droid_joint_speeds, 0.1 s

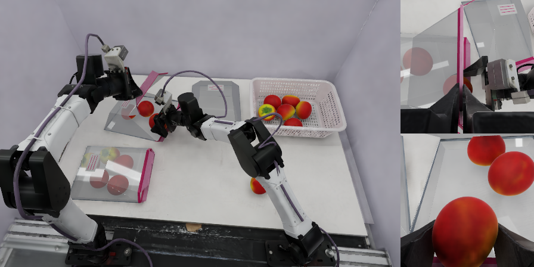R joints 39 141 103 19 -31 -8, 456 169 72, 31 91 -29, 94 -33 -5, 64. L joints -3 95 84 -21 24 -6, 465 202 242, 74 -45 -50, -34 -89 31, 3. Camera -129 -27 838, 57 3 -82, 1 -100 -3

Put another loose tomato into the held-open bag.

[0.05, 0.26, 0.28, 0.17, 0.04, 0.11, 0.61, 0.00, 0.00, 0.00, 0.00, 0.00, 0.00, 1.00]
